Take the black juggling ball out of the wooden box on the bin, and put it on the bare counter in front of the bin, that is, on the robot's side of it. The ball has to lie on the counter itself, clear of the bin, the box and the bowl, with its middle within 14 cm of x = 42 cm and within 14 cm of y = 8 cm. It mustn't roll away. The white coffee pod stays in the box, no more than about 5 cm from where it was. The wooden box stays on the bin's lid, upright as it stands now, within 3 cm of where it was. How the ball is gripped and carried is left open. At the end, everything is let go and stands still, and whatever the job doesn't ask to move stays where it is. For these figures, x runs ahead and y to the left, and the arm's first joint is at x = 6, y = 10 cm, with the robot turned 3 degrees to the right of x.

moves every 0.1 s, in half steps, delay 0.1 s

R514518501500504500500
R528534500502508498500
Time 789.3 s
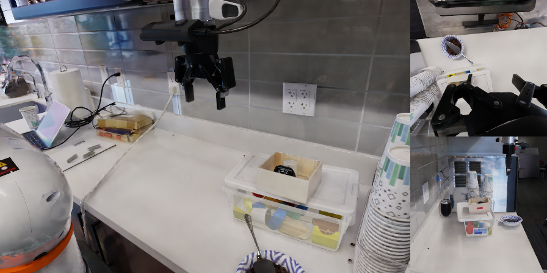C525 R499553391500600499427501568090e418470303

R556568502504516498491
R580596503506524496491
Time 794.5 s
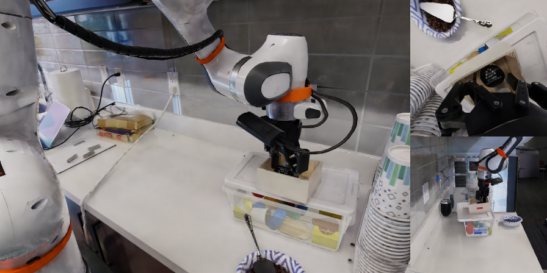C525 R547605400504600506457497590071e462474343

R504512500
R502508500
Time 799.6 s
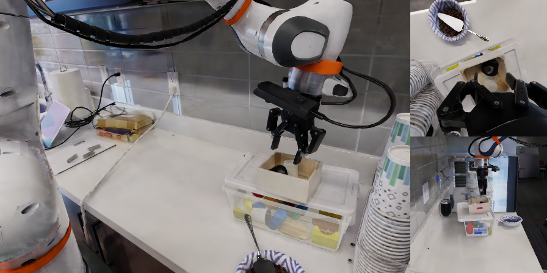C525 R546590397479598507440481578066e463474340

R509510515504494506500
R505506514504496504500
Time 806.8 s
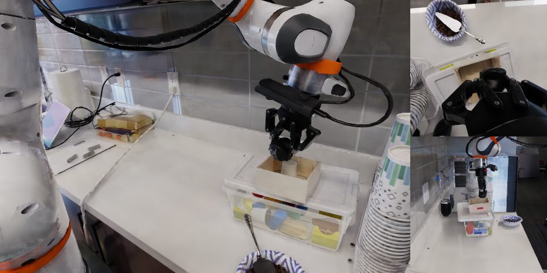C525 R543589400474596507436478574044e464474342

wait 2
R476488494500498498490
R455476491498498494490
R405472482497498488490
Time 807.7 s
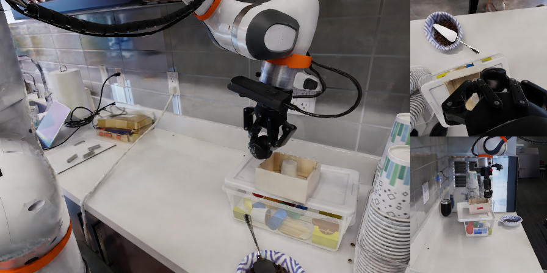C525 R527587399479598502434484573044e452469335

R339598451500500472490
R369630453500500472490
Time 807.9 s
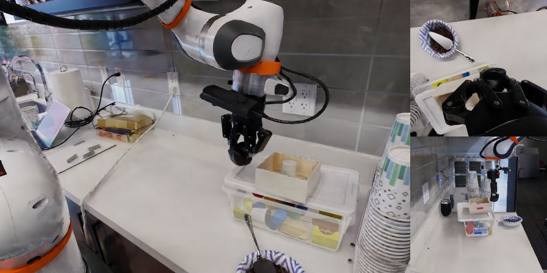C525 R515591397485599501433489573044e444467330

R393648459498500472490
R422656467499500478490
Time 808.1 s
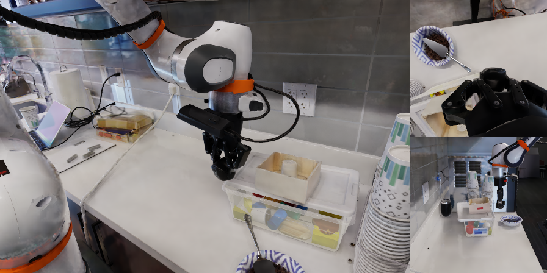C525 R505601395491600500432494573044e440467328

R442656474501500484490
R463648483501500492490
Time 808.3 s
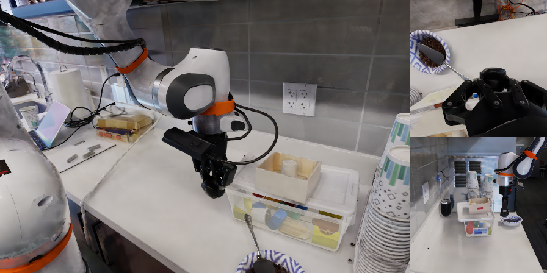C525 R499612392497600499431498573044e442467330

R477640488
R488622495
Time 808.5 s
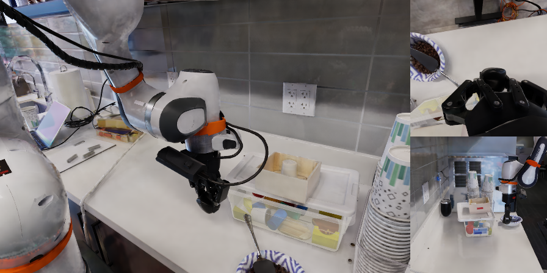C525 R496622391499600499431500573044e447468336

R494606500
R498580500
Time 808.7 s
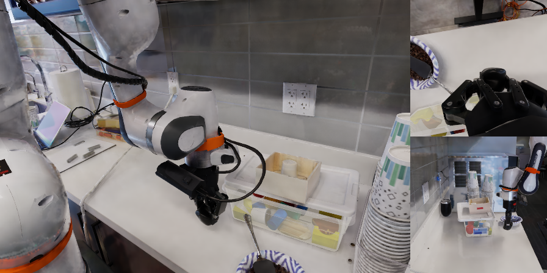C525 R495630390499600499431500572044e454471343

R504560502
R506536502
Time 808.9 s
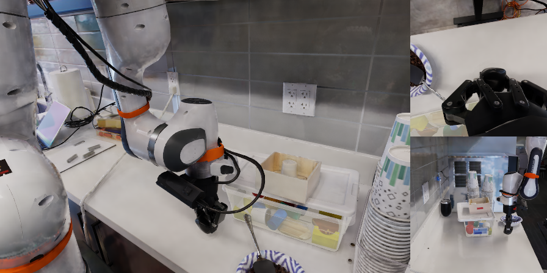C525 R494636390498600498431500572044e459474347

R506518502
R504506500
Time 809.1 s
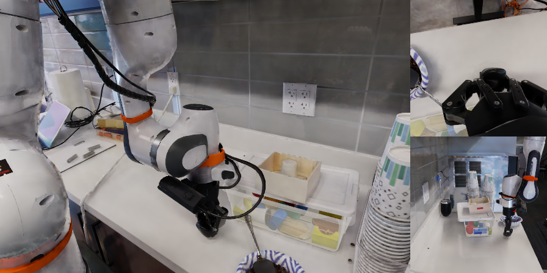C525 R494639391498600498431500573044e461476350

R502502500504502496490
R502500498504502496490
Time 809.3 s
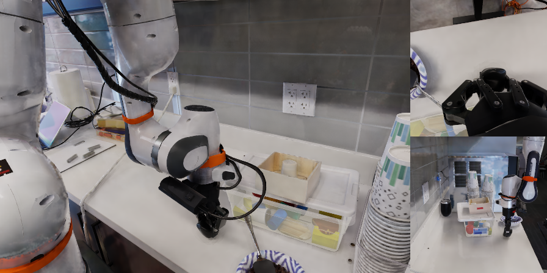C525 R495640391498600498431500573044e462476350

hold
R498502494
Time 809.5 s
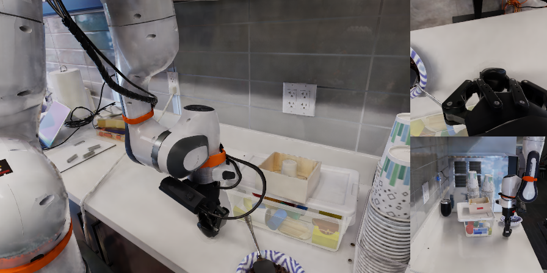C525 R495639391499600499431500573044e462476350

R497502492
R494502494
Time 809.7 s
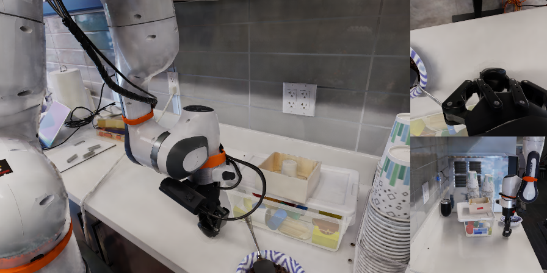C525 R495640391499600500432500573044e462476351

R496500496
hold
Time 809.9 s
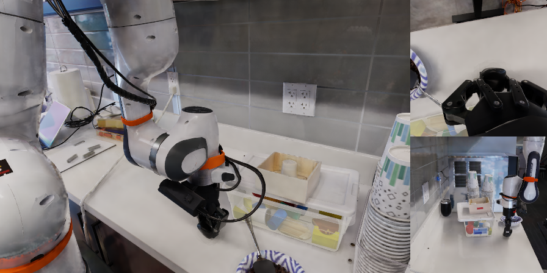C525 R495640391500600500432500573044e462476351

hold
hold
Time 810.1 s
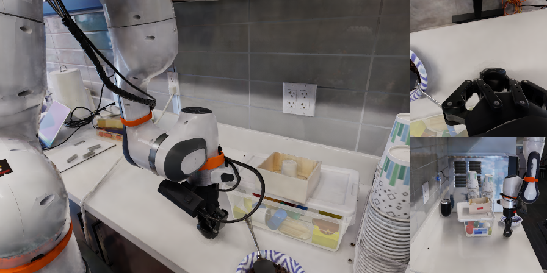C525 R495640390500600500432500573044e462476351

R500496502500500500540
R500496502500500500540
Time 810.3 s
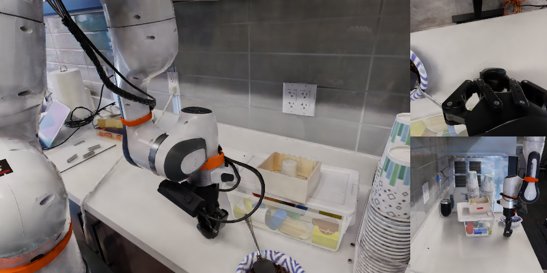C525 R495640390500600500432500573044e462476351

R500492502500500500540
R502490500500500500537
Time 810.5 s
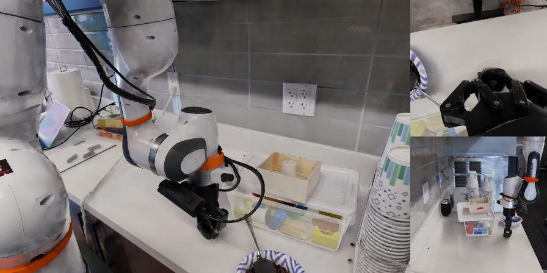C525 R495640390500600500432500573057e462476351

R502472500500500500528
R502456500500500500518
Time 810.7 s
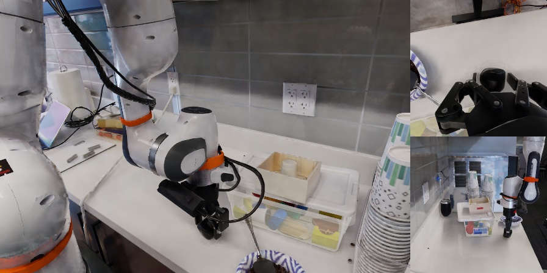C525 R495640391500600500432500573076e462476350

R500422498500500500509
R496394496
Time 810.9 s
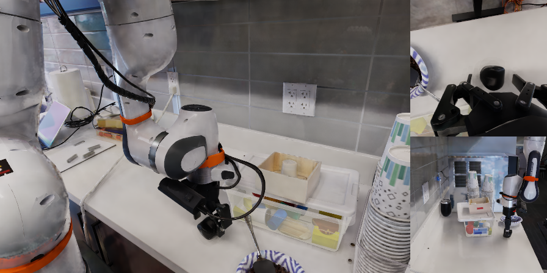C525 R496637392500600501432500573090e459474348

R492376493
R491368489
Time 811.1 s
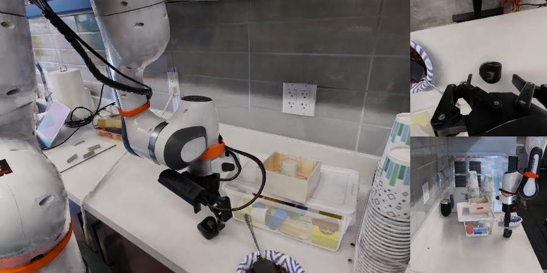C525 R496632392500600500432500574090e456472344

R489384485
R489406481
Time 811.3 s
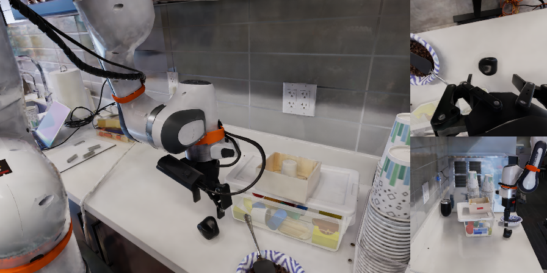C525 R496623393501600500433500574090e448469338

R487440481
R487468483
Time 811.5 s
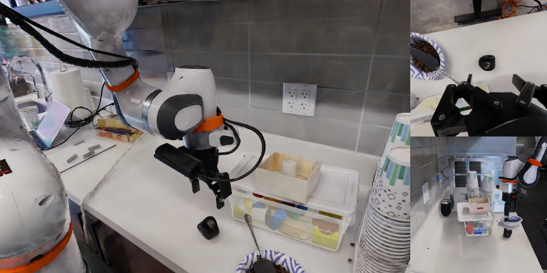C525 R496616392501600501433500574090e442467332

R489488487
R491496489498496504500
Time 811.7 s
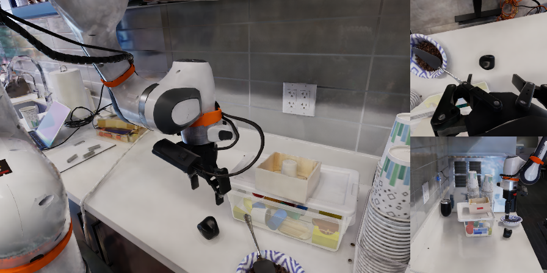C525 R496614392502600501433501574090e440467329

R491498491498496504500
R494496494
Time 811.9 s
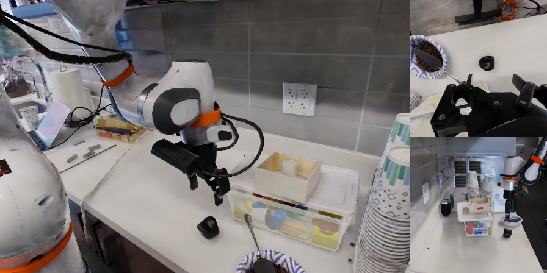C525 R495614391501600501432500574090e439467329

R498496496
R500496498
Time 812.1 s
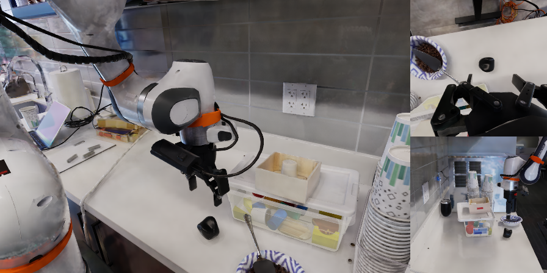C525 R495614391500600500432500573090e439467329

hold
hold
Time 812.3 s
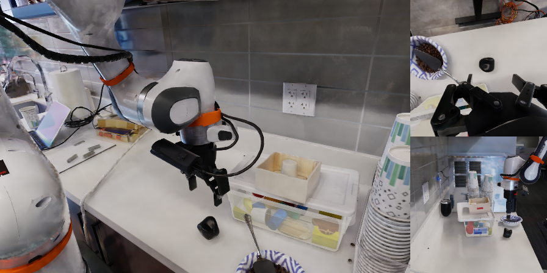C525 R495614391500600500431500573090e439467329

hold
hold
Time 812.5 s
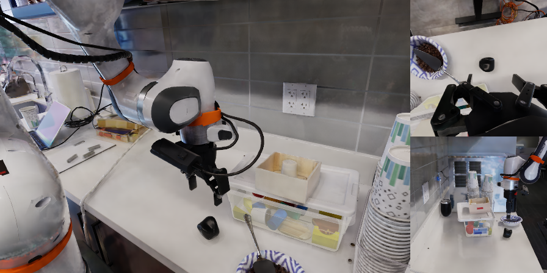C525 R495613391500600500431500573090e438467329

hold
hold
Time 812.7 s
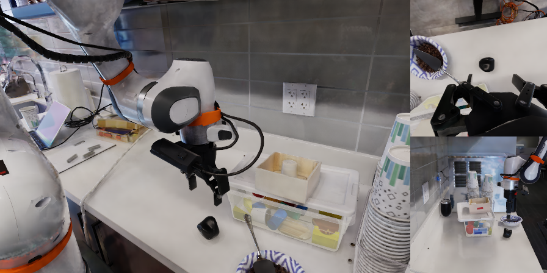C525 R495613391500600500431500573090e438467329

hold
hold
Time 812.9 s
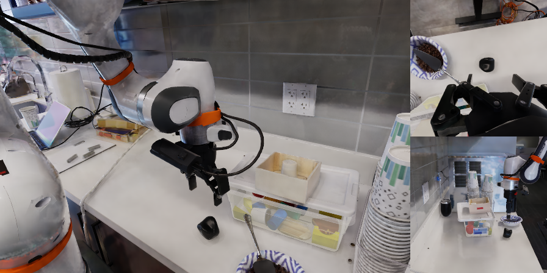C525 R495613391500600500431500573090e438467329

hold
hold
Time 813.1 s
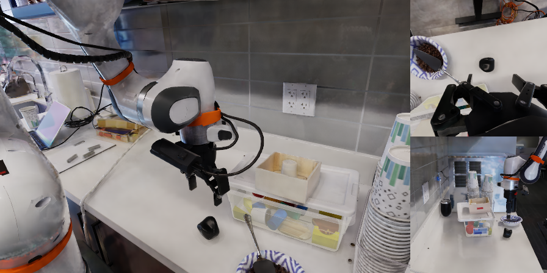C525 R495613391500600500431500573090e438467329

hold
hold
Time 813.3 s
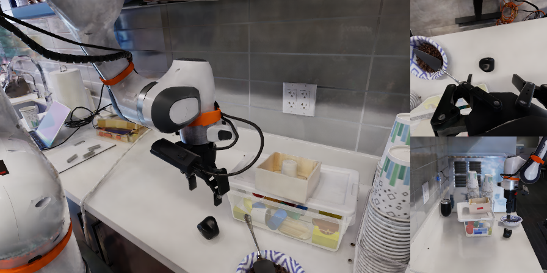C525 R495613391500600500431500573090e438467329

hold
hold
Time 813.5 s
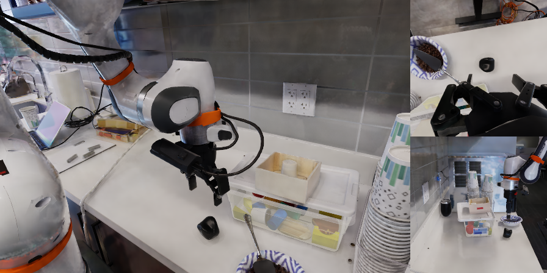C525 R495613391500600500431500573090e438467329

done
